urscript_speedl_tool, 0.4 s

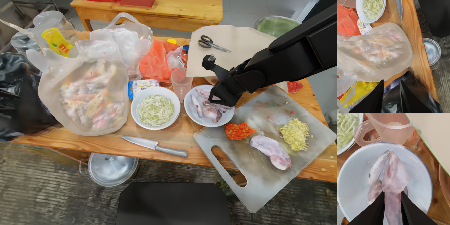R 143 389 278, -31 92 22, 61 1 79, 22. L -325 256 171, 41 85 33, -37 49 -79, 24. Base. Camera 467, 0 87 50, 100 0 0

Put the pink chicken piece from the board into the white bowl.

speedl(in_tool([-0.010, -0.004, 0.018, 0.01, -0.01, -0.01]), a=5) # right
rq_move(159) # right
speedl(in_tool([0.000, 0.000, 0.000, 0.00, 0.00, 0.00]), a=5) # left
rq_move(189) # left
set_base([0.000, 0.000, 0.000])
